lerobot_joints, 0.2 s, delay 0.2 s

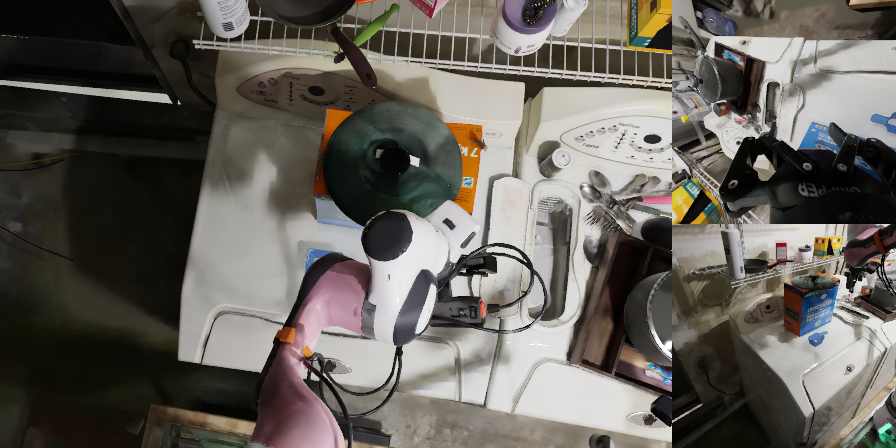R joints -22 -16 -1 -129 -28 125 -18, 456 -281 270, 7 -44 -90, -15 88 -44, 88. Camera 256 -96 1401, 21 4 -98, 17 -98 0
{"j1.pos": -22.4, "j2.pos": -15.7, "j3.pos": -0.8, "j4.pos": -128.7, "j5.pos": -27.9, "j6.pos": 125.1, "j7.pos": -18.4, "grip.pos": 100}

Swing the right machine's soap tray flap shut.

{"j1.pos": -25.2, "j2.pos": -12.2, "j3.pos": -1.0, "j4.pos": -134.2, "j5.pos": -38.9, "j6.pos": 136.8, "j7.pos": -10.6, "grip.pos": 100}
